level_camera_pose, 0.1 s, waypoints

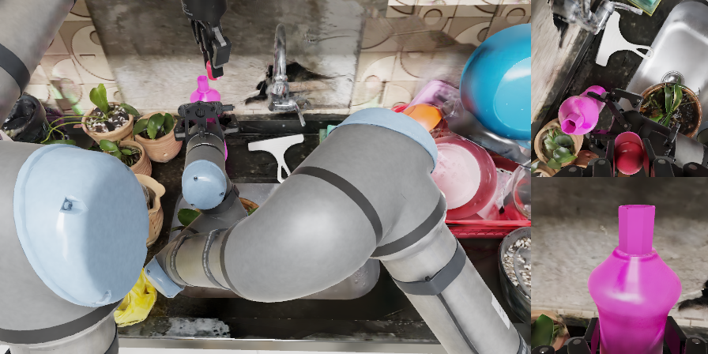R -153 661 728, -10 31 95, 99 0 10, 63. L -111 482 665, 0 100 0, 48 0 -87, 29. Camera 948, -2 78 63, 100 3 0
R462665432490531595599500510063 L472621416500600500548500413029

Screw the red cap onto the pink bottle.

R462665432490531595599500510023 L459628430500600500567500426000
